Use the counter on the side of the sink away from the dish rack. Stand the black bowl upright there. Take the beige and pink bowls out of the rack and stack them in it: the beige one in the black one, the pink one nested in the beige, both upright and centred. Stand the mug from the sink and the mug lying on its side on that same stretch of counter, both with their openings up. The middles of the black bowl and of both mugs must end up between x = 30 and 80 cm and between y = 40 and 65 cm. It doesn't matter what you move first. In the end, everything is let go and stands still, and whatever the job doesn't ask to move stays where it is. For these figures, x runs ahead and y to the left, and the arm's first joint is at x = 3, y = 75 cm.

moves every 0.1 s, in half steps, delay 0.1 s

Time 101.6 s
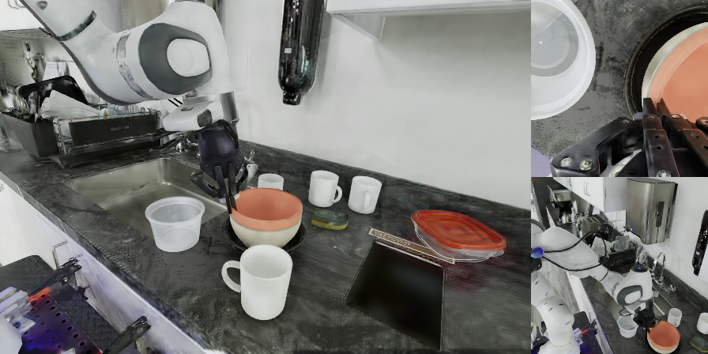C521 R485568366519598500594482530003e403442294

hold
hold
R501500498500500500540
R501500498500500500540
R501500498500500500540
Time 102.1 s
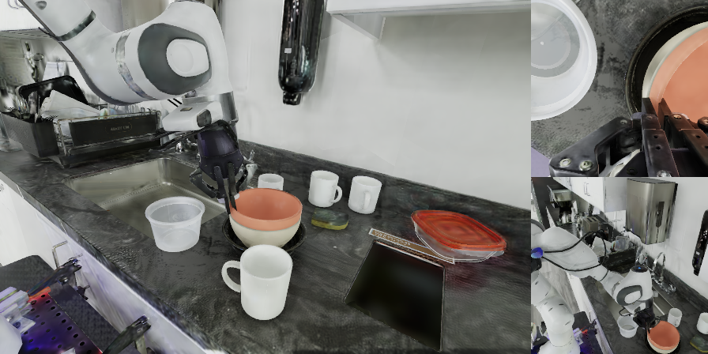C521 R485568366519598500594482530010e403442294

R504496500500500500540
R506474501500500500537
R506454501500500500528
R506420501500500500520
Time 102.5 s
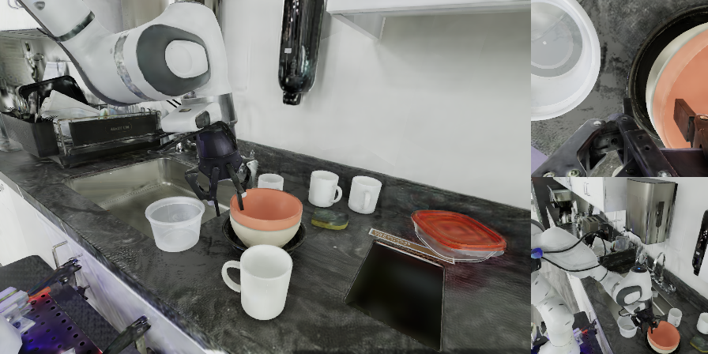C521 R484568366519598500594482530045e402442293

R504394500498500499511
R502376501
R500370500
R498384499
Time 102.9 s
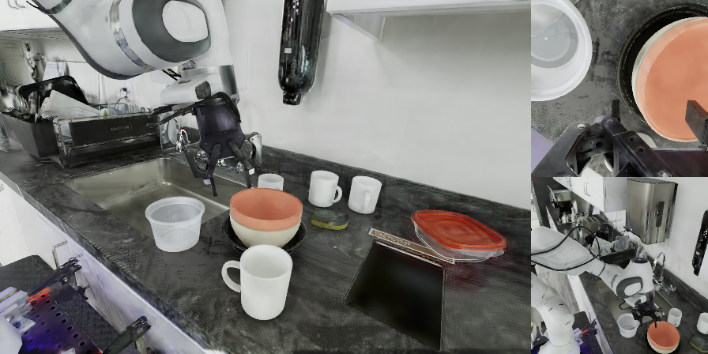C521 R485555366520598500594481529060e399444286

R496400498
R496434498498496504500
R496462498496496505500
R498480499496496505500
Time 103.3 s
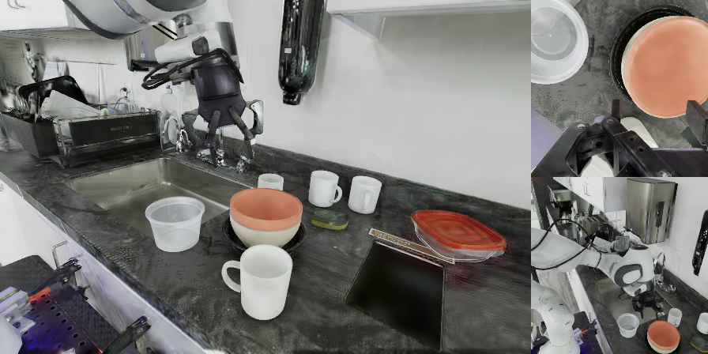C521 R485542366521598502594480528060e395446278

R497488501496496505500
R499490502496498505500
R499490502496498505500
R501490503
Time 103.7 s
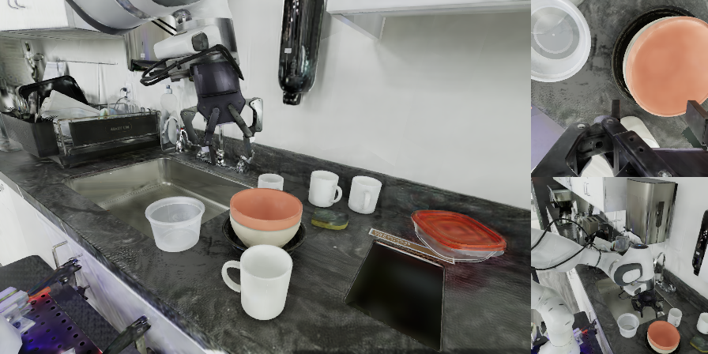C521 R485541366520598501594481529060e395447278

R504494502
R506498501
R505502498
R505504498
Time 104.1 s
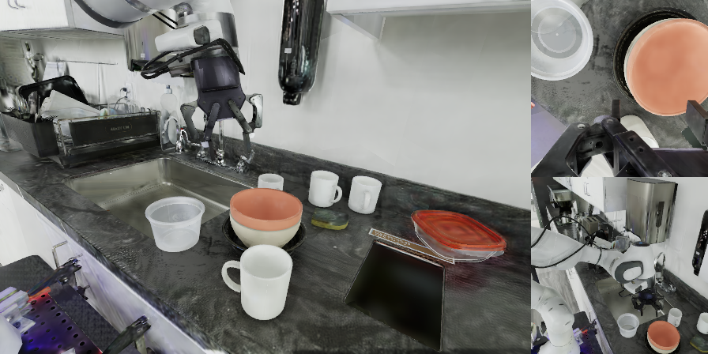C521 R485540366518598501594482530060e395446279

R503504497
hold
hold
hold
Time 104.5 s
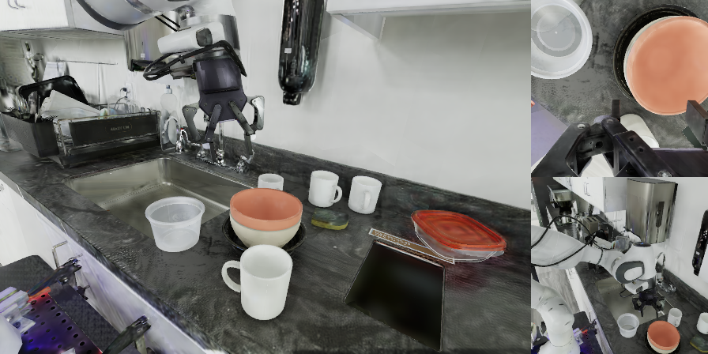C521 R485541366518598499594483530060e395446280

hold
hold
hold
hold
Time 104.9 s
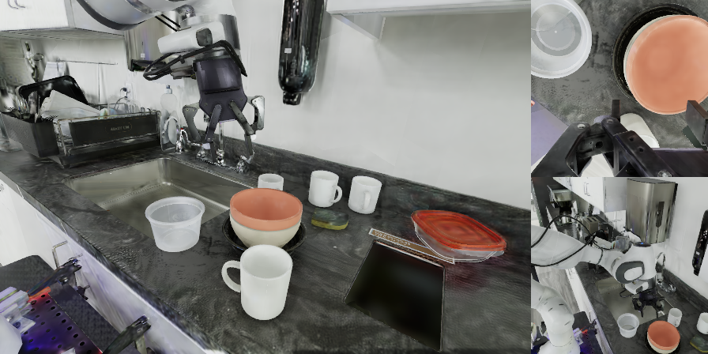C521 R485541366518598499594483530060e395446280

hold
hold
hold
hold
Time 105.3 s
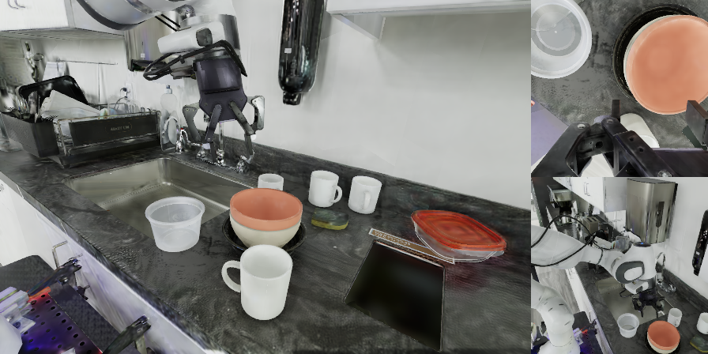C521 R485541366518598499594483530060e395446280

hold
hold
hold
hold
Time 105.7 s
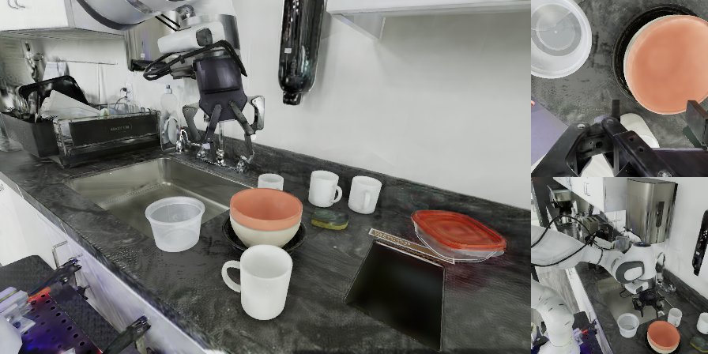C521 R485541366518598499594483530060e395446280

done
